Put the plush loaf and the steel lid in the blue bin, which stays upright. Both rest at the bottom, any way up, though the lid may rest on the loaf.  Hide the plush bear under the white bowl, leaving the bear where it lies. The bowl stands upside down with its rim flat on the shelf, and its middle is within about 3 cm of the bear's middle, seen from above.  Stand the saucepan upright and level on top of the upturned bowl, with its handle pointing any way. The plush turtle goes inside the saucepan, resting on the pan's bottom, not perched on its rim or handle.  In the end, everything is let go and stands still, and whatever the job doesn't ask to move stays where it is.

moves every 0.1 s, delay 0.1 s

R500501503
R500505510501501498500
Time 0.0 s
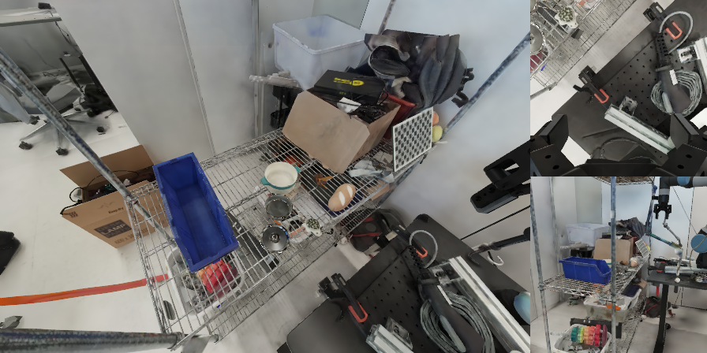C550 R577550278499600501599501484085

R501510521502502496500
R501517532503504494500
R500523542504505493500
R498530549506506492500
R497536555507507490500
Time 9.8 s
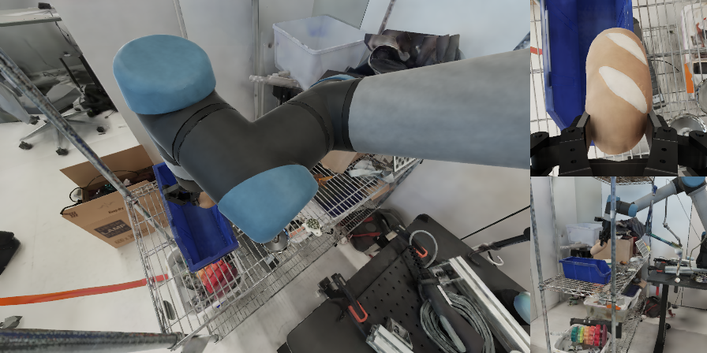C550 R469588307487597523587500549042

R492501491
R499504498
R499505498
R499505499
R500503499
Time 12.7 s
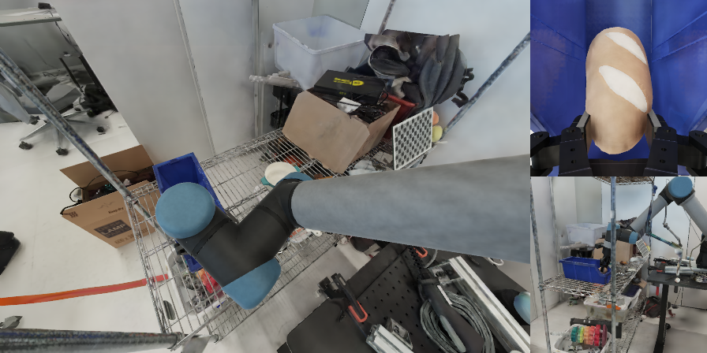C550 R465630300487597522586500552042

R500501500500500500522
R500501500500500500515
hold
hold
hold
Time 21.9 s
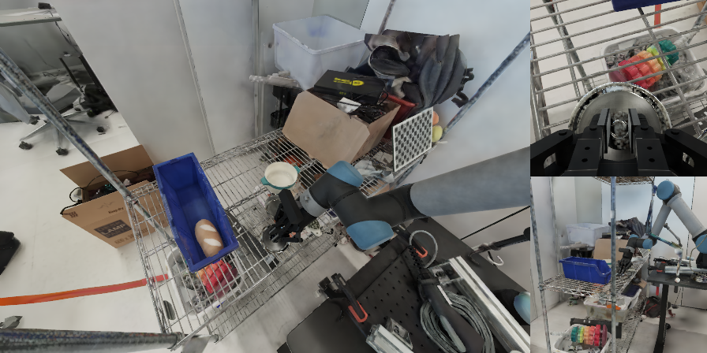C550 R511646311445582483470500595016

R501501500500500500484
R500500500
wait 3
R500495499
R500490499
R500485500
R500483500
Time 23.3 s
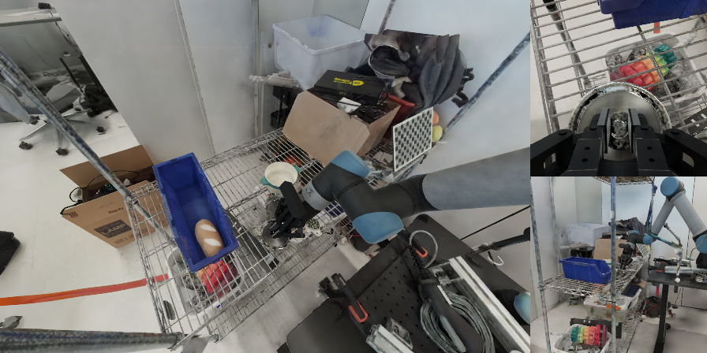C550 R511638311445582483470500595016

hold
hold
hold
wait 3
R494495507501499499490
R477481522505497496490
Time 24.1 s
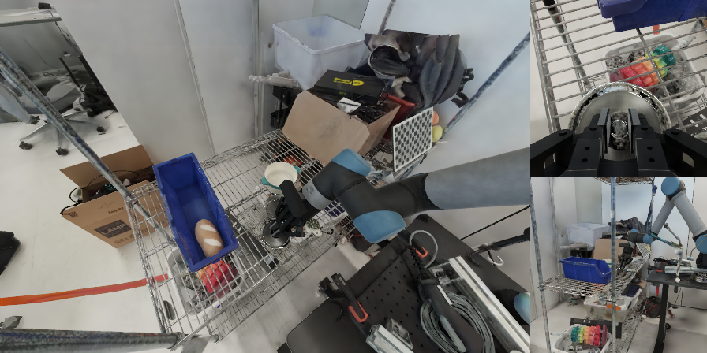C550 R511636311445582483470500595016

R455460539509494492490
R435438547513493490490
R428424541514493491490
R434424529514495493490
R454442516510496496490
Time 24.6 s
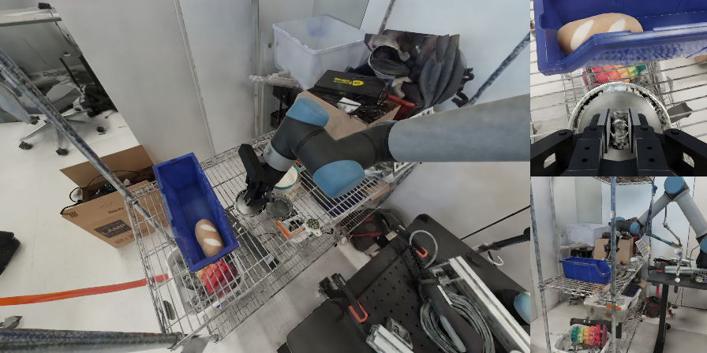C550 R488614327457590492461490592016

R478472506505499498490
R493492501
R498499500
R498498500
R499498500
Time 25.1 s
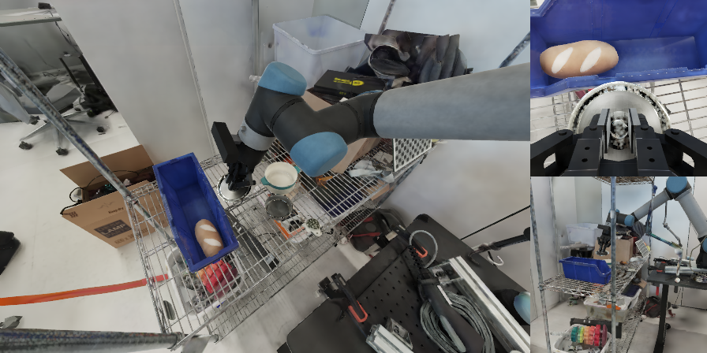C550 R480603330459591497459485590016

R499499500
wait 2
R489500504502499499490
R463500509507497497490
R429500513514496495490
R408501509518495495490
R408502502517496496490
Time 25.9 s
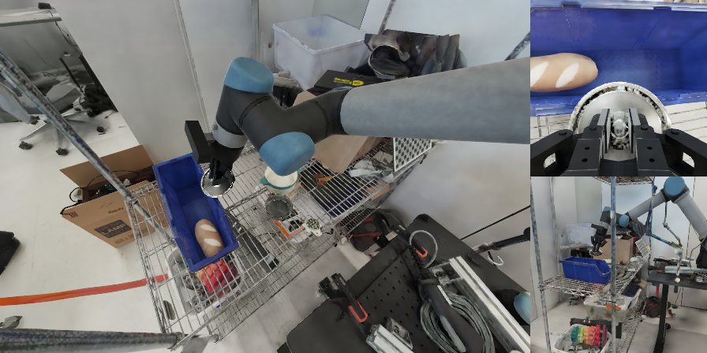C550 R464602333463593506455476586016

R434503497512497498490
R468503497505499499490
R493504499
R501504500
R501505500
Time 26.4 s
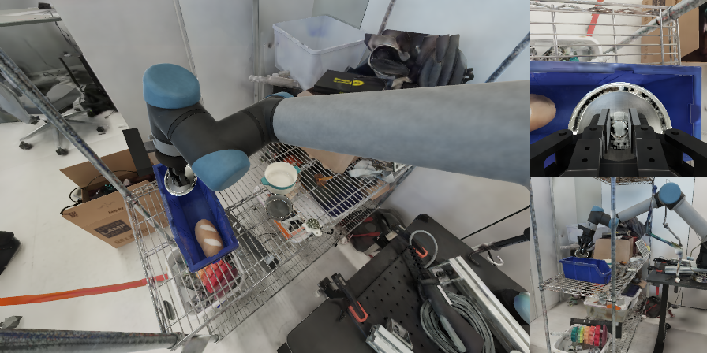C550 R442601333465592518452466581016

R501505500
R501504500
R501503500
R501502500
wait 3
R499529502
R498582501
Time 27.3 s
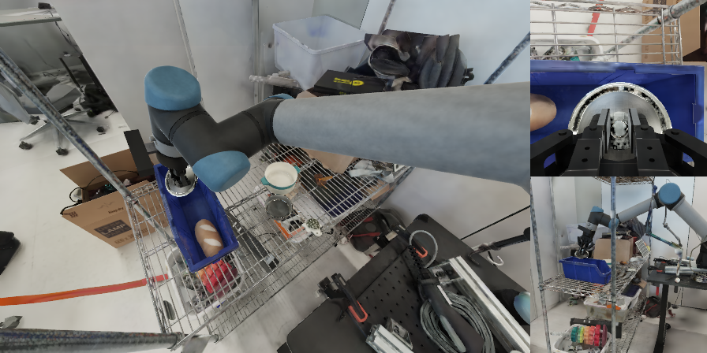C550 R442602333465592518452466581016

R500603499
R501568498
R500520499
hold
hold
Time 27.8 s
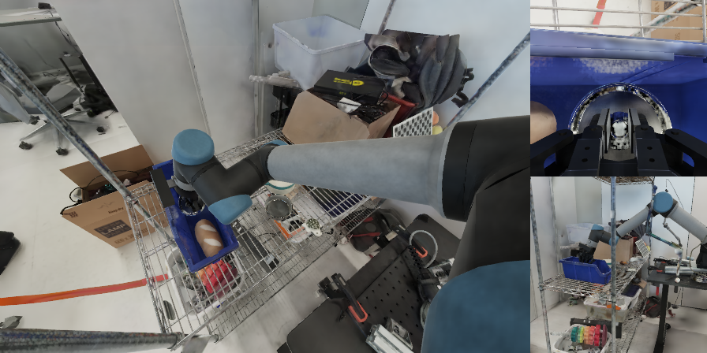C550 R443630333465592517452466581016

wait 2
R499504500
R500509500
R500513500
R500513499
R500513499
R500513499
R500511499
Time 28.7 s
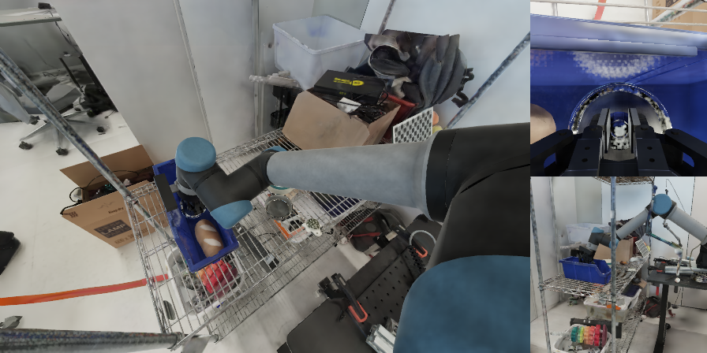C550 R442635333465592518452466581016

R500509499
R500506500
R499504500
R499502499
hold
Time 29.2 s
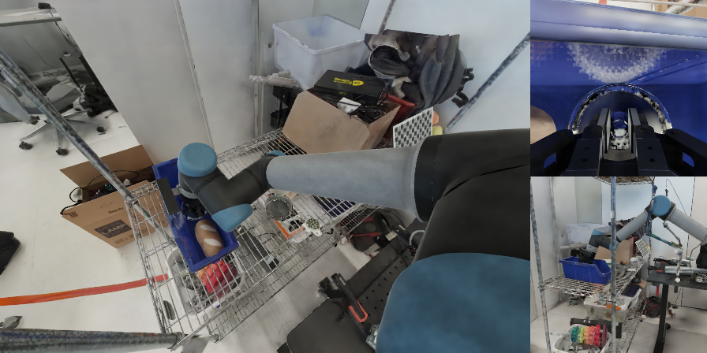C550 R442638333465592517452466581016

R500500500501500500516
R500500500500500500516
R500500499500500500516
R499500498500500500507
hold
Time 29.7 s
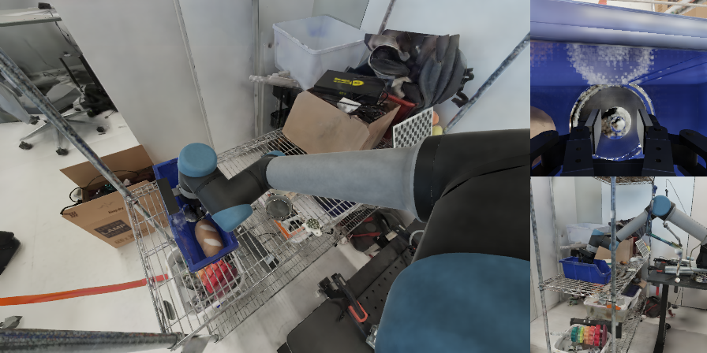C550 R442639333465592517452466581032

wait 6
R500494500
R500488500
R500483500
R500482500
R500482501
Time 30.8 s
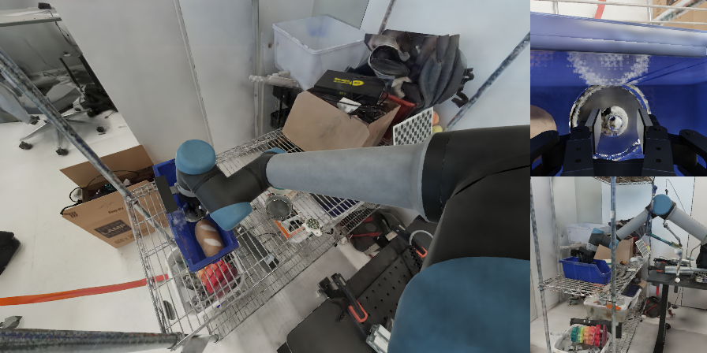C550 R442635332465592518452466581032

R500481501
R500481501
R499479501
R499480501
R499479501
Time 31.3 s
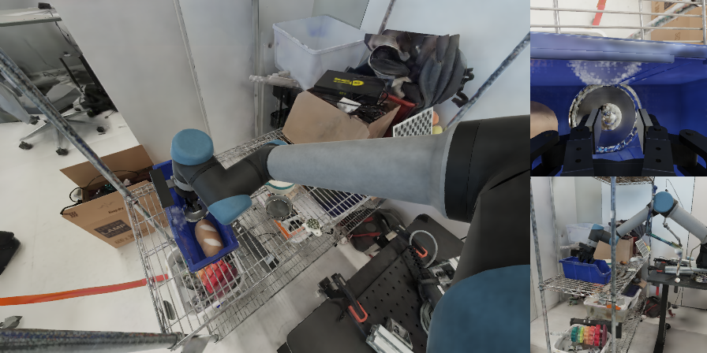C550 R443630332465592518452466581032

R499479502
R499478502
R501478503496500502505
R504478503491500504505
R504480504489501505500
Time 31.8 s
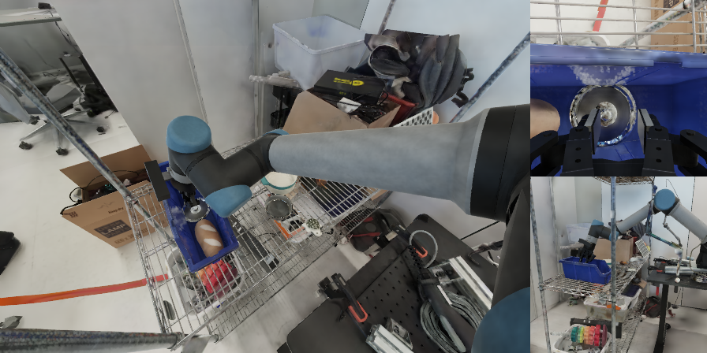C550 R443622332465592514452469582034

R505481505489501506505
R506480506488501506505
R507480507488501506505
R506479506488501505506
R506480506488501506506
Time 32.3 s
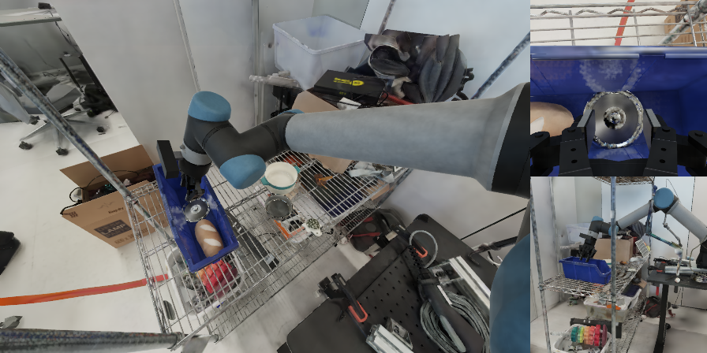C550 R446616333458591496455482588042

R506480506488500506500
R507480507487500506505
R507479507487501506505
R507481506488501505500
R504488504493501503500
